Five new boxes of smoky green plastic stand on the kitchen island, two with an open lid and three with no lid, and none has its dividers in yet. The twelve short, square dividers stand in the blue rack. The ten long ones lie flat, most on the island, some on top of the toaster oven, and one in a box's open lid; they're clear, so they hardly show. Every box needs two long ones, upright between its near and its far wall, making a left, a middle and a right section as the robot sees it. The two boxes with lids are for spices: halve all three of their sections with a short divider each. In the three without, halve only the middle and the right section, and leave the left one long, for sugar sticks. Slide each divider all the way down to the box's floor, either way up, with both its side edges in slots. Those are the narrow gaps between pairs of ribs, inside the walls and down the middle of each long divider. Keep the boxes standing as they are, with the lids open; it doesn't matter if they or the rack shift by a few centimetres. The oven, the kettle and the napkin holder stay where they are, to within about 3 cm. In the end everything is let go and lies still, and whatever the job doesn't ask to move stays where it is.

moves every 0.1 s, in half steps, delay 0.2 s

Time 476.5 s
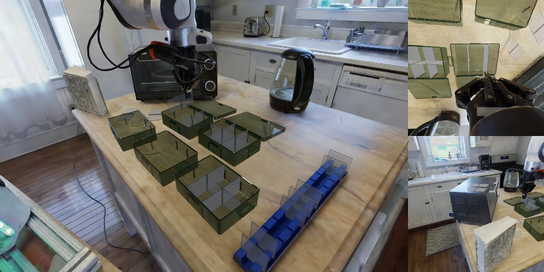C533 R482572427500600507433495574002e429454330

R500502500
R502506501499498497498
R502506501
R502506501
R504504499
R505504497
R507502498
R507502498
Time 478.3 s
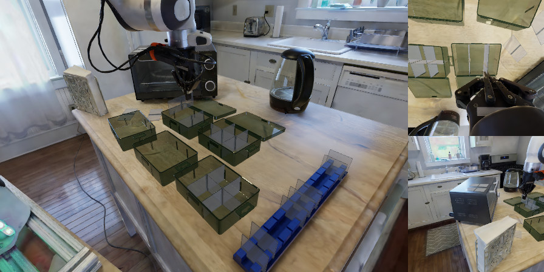C533 R483573426501600506432497573002e429454330

R501502504
R501502504
R499502504
hold
R499504502
R500506500
R500508500
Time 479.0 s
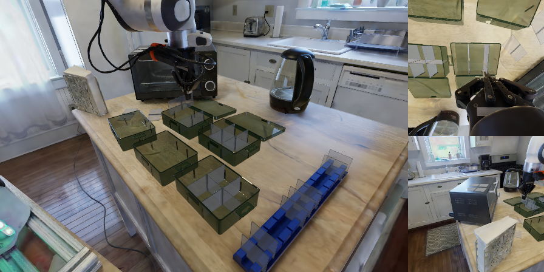C533 R483574427501600507432496573002e429455330

R500508500
R498508499
R498508499
R498510499
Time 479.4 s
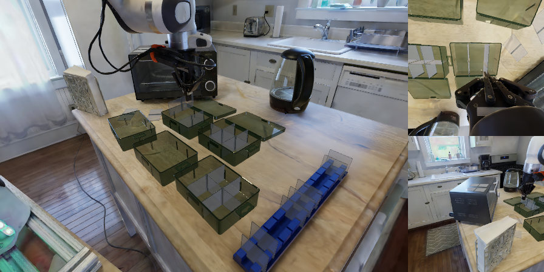C533 R483575427501600507432496573002e430455330

R498512499
R498512499
R496512499
R496508499
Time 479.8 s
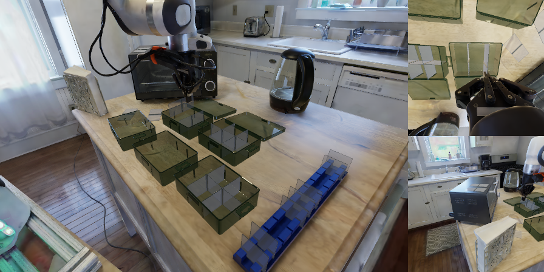C533 R483576427501600507432496574002e431456330

R497506497
R499502497
hold
hold
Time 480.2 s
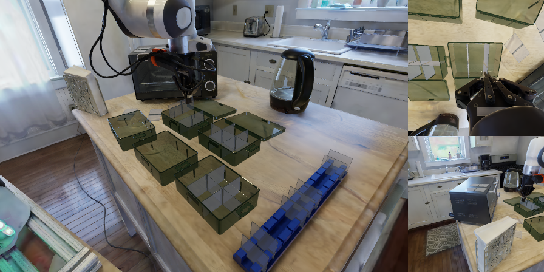C533 R483577427501600507432496574002e431456330

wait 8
R499502497
R499504497
R499504497
hold
hold
hold
hold
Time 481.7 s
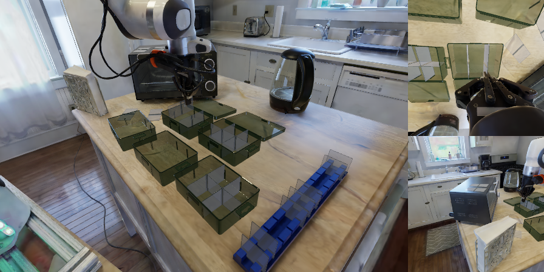C533 R482578426501600507432496574002e431456331

R503502499
R503504499
R503504499
R500506500
R499506502
R499508502
R499508502
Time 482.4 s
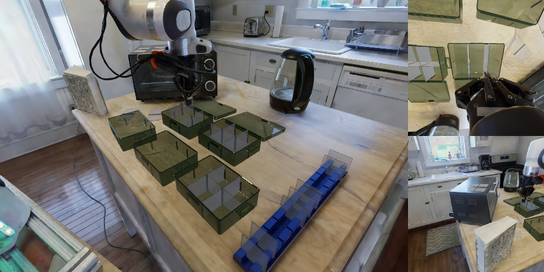C533 R483579426502600506432496574002e431457331

R499508502
R499508502
R499508502
R499510502
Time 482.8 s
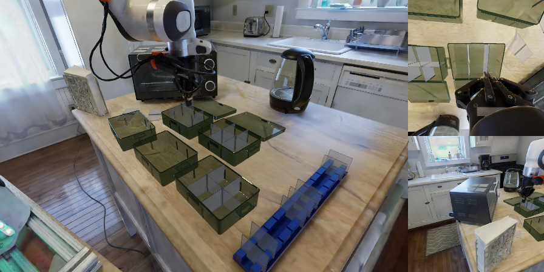C533 R483579426502600506432497574002e431457331

R499510502
R499510504
R499510504
R499510504
R499508504
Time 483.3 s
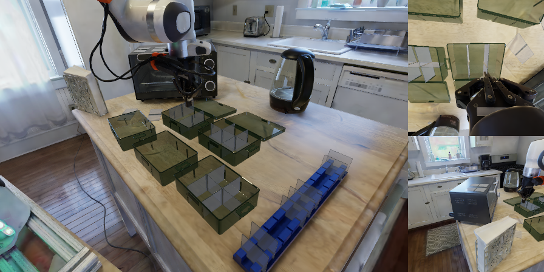C533 R483580426502600506432497574002e431457331

R499508504
R499508504
R499504504
R501502504
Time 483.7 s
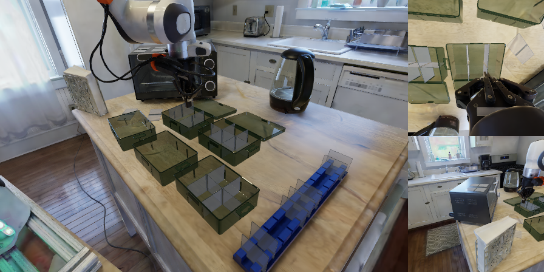C533 R482581426502600506432497574002e432457331

hold
R501496503
R503496503
R503496503
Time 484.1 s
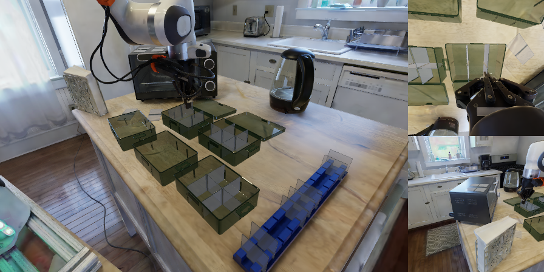C533 R482582426501600506432496574002e432458331

R501496503
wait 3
R498504499
R498506499
R498512499
R500516500
R500520500
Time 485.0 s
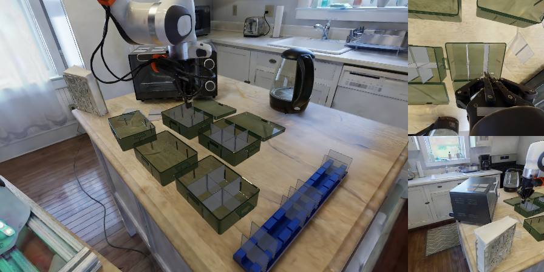C533 R482582426501600507432496574002e433458331

R502522501
R502522501
R504520501
R504516501
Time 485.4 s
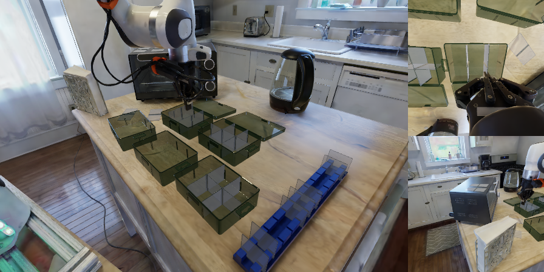C533 R482584426501600507432496574002e434459331

R504512501
R504508499501500498520
R504506499501500498520
R504504499501500498518
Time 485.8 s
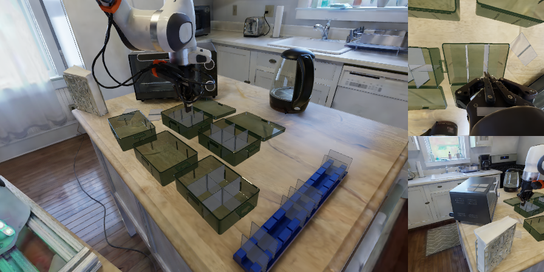C533 R482586427500600507432495574004e435460331

R503504499500500500508
hold
hold
hold
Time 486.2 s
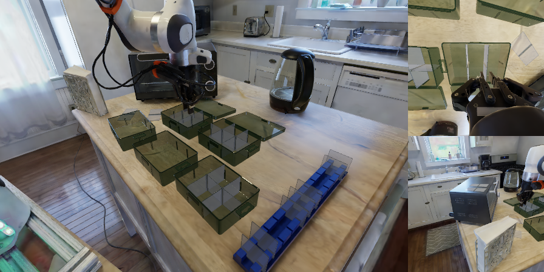C533 R482586426501600507432495574022e435460332

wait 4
R500486500
R500474500
R502444492500502500500
R502416486497504501500
R515416454496514501500
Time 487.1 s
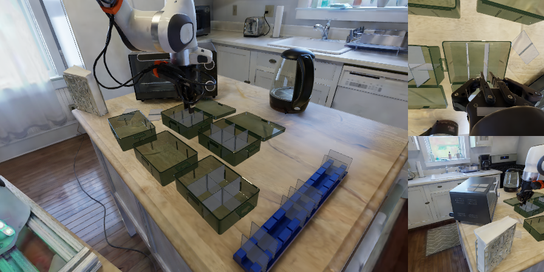C533 R483585428502600508433495574022e434459331

R528428427494524500500
R528450421493524502500
R525474409492528504500
R522488406494530504500e459466485
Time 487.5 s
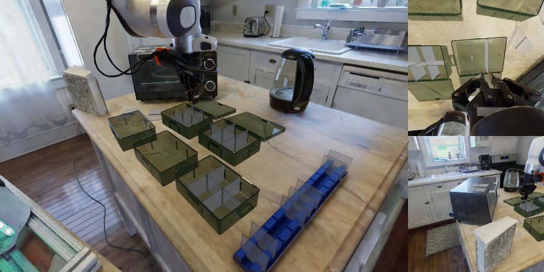C533 R490574423503600509441495580022e431456329

R523494402494534504500e460468487
R512496424493526502500
R516494423494528500500
R519494422496532501500
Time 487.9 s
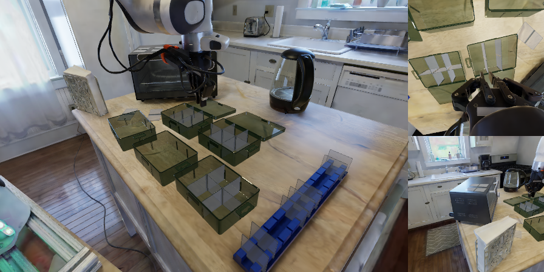C533 R496574412502600507452495588022e428453326

R526494412496538501500
R517494428497528501500
R519496426497530501500
R520496425497532501500
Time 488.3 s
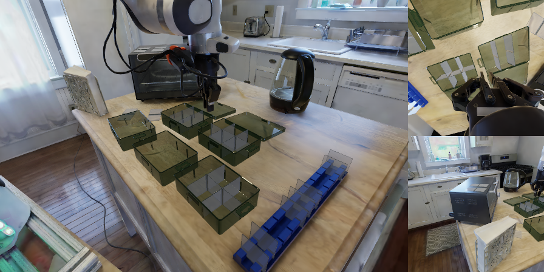C533 R502574402503600505466496594022e427452324

R527496416497536501500
R517494434497528501500
R521494433499530502500
R525494430499532502500
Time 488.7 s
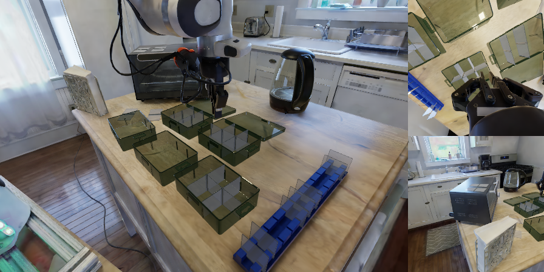C533 R508574392503600503480497598022e426452322

R534492421499538502500
R524492438499528502500
R526492439499530502500
R528492438499532504500e492494498
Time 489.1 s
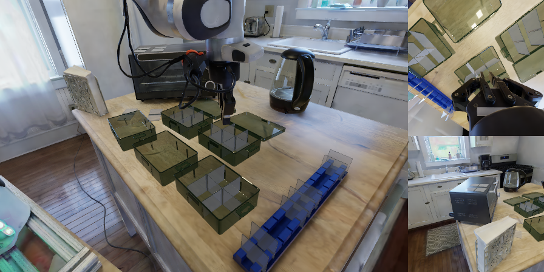C533 R514574382504600502495498600022e426452320

R534494427499536504500
R522494444499528504500
R523492442499528504500
R525494441500532506500
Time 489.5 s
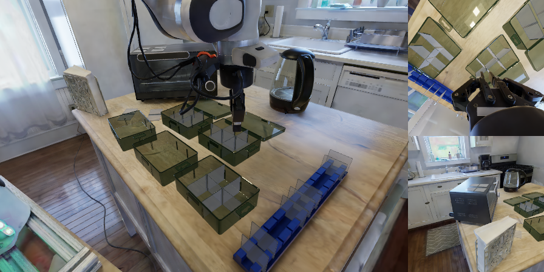C533 R520575372505600501510498599022e426452319

R533494431500536506500
R522496446500528506500
R522500446501530509500
R525504443501532509500
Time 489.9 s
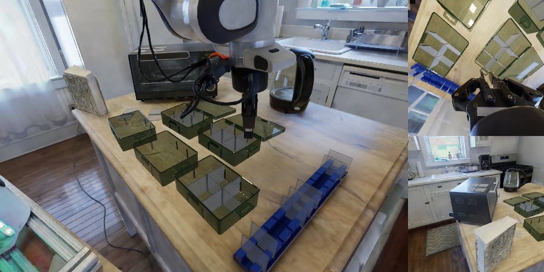C533 R526573362506600500524499597022e427453317

R534506433503536509500
R524506451503528509500
R527508448503530509500
R529508444503532509500
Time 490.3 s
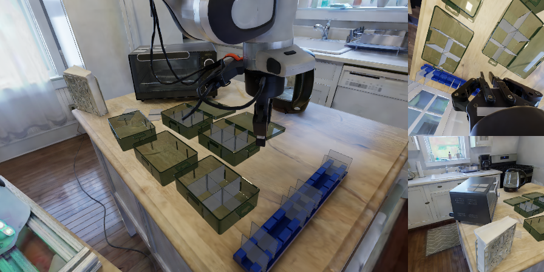C533 R532573352506600499538499592022e428454316

R536506434503536509500
R524506451503528509500
R527506450505530510500e523522493
R529508448505532510500
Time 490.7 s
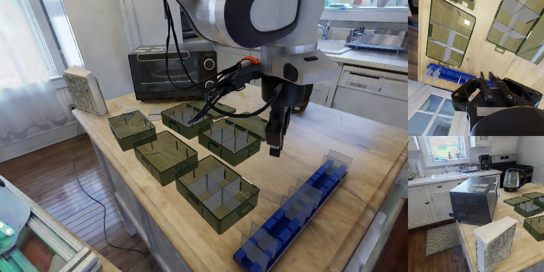C533 R538573343505600498551500586022e431456314

R532506445505532510500
R527506456504528508500
R524508464504524508500
R517510472504522508500
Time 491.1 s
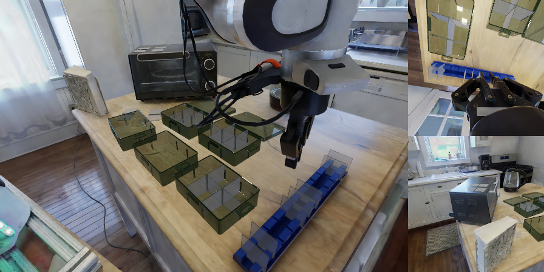C533 R544573333504600498563499578022e434459312

R514510477505520510500
R510510482505518510500
R507508485506514508500
R506508489504512508500
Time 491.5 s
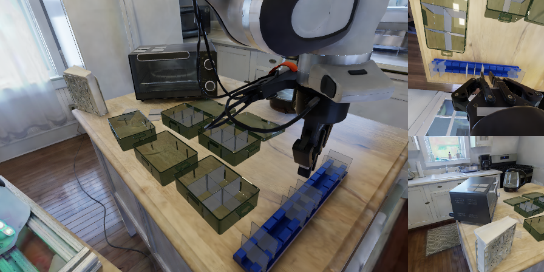C533 R547574328503600498570499572022e436461311

R503508490504512508500
R501508492504512508500
R501508492504512508500
R497506495504510508500
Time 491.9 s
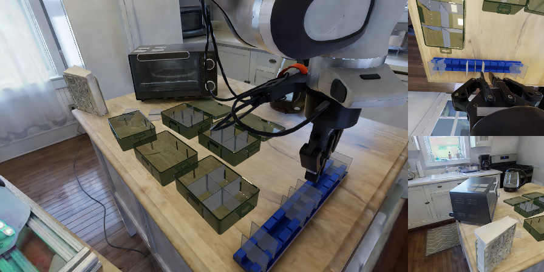C533 R549574326503600498573499568022e437463310

R494506498504508508500
R493506502506506508500
R490506505506504508500
R490506505504504508500
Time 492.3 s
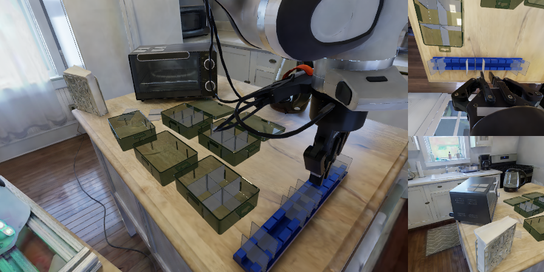C533 R550574324503600498575499567022e438464310

R488506505504504508500
R492504504504502506500
R495502503
hold
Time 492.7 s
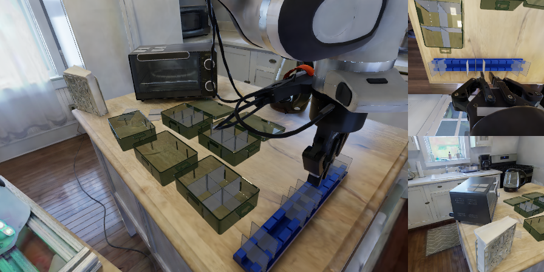C533 R549575325501600499576500565022e438464310

hold
hold
hold
R499510502
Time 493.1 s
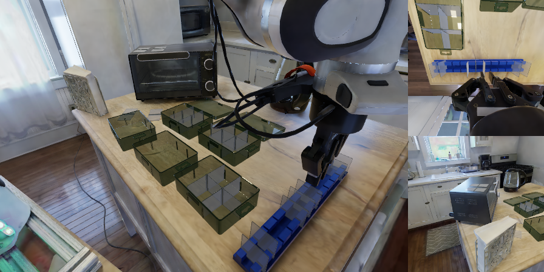C533 R549575325500600500576500565022e439465310

R498522506500500500500
R498532506
R501538504
R503536503
R506526500
R509522499
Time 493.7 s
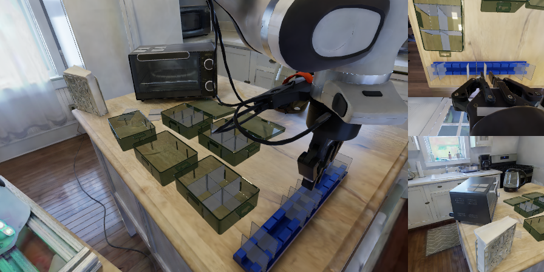C533 R548580326498600501576501565022e440466309

R509518497497500495500
R509520497496500494500
R510522495496500494500
R510520495496500494500
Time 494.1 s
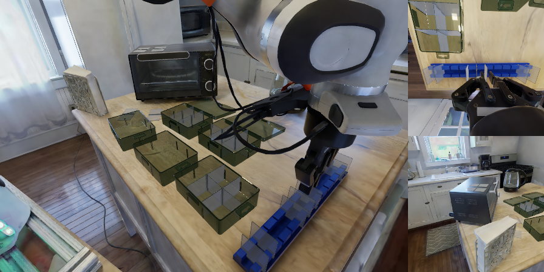C533 R548583326497600502576501565022e441468309

R510516495496500494492
R510510495496500494492
R512504495496500494495
R512502495494500494500
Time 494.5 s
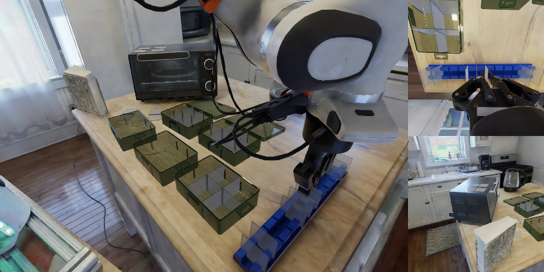C533 R547585326497600502576501565013e442469309

R512502495494500494500
R510502495496500494500
R508502494496500494500
R504502495
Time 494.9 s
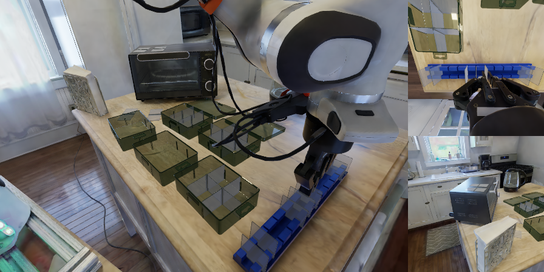C533 R548585326498600501576501565013e442469309

R501504496
R496504499
R496502501500502500486
R494500500500500500486
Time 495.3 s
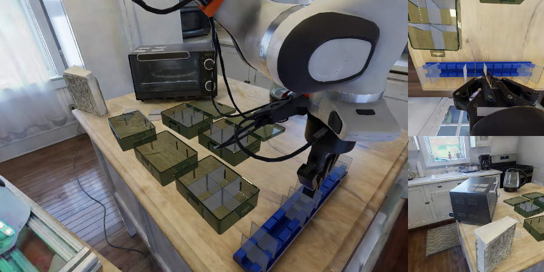C533 R550585325500600500576500565013e442469310

R496500501500500500490
R496498499
R496498499
R496498499
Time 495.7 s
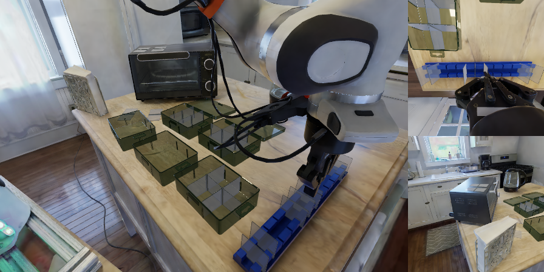C533 R549585326500600500576500565002e442469310

R496498499
R496498499
R496498499
R496498499
R496498499
R496498499
R496498499
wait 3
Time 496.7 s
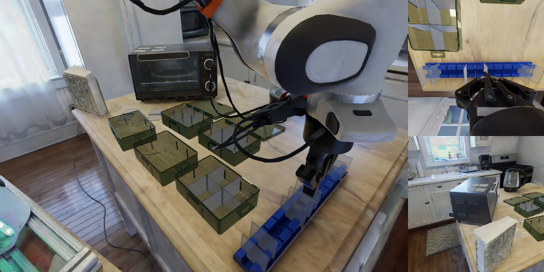C533 R549585326500600500576500565002e441468310

R499486497
R499472497
R498438499
R497408501
R494384506
R489370513
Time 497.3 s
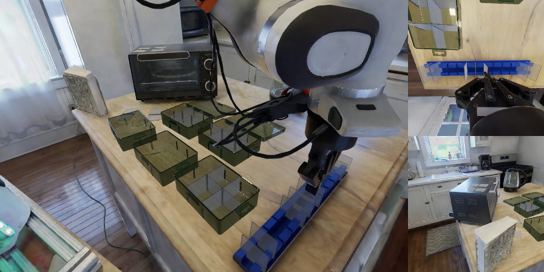C533 R550580324501600498576500565002e439466310

R475390538505498504498
R461416561507498504498
R462452559507498504498
R451482566507498504498
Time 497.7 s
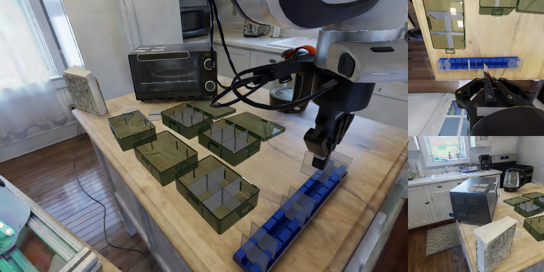C533 R548563326502600497577500564002e434459312

R443498572505500504498
R440504583505500504498
R454502571
R453498573
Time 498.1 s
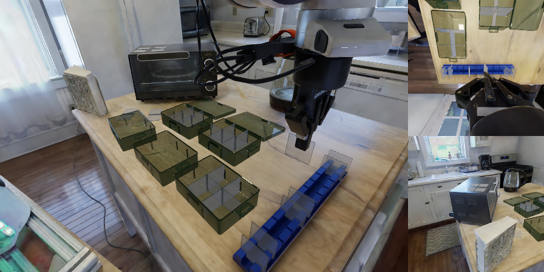C533 R541562335500600498576501565002e430455314

R452498577e469474532
R448498584e466472535
R458496571
R456496570503500497498
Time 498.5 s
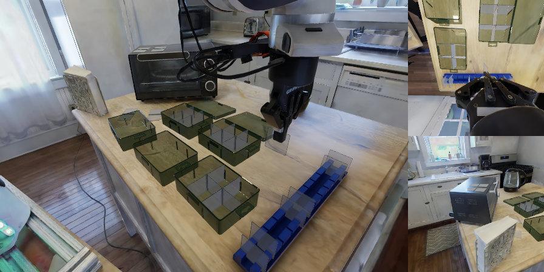C533 R533563345499600499575501566002e426452318

R455496569
R450500578
R460498567
R458496573
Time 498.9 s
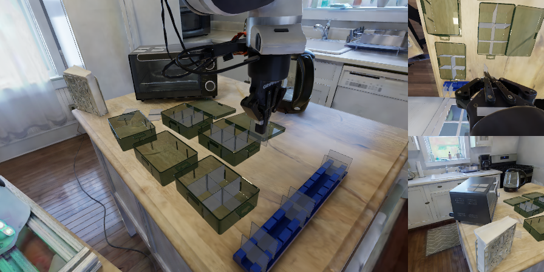C533 R526564354500600498575501566002e422449322

R454496578507500498498
R449498587507500498498
R460496573
R457496574
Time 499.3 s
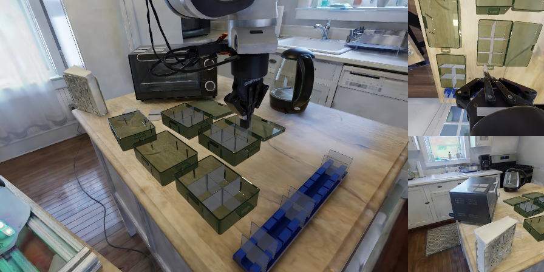C533 R519566364501600498574501567002e419447325

R456496578
R451496587
R462494574
R458494577
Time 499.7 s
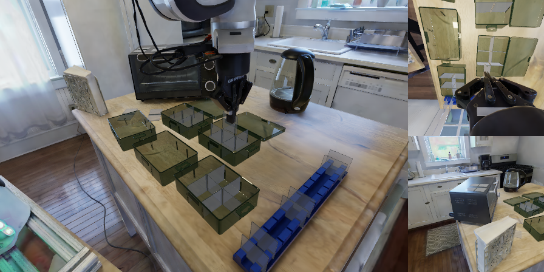C533 R512567373501600498574500567002e416446327

R457494581
R450496589506500500498
R460496578506500500498
R458496579506500500498
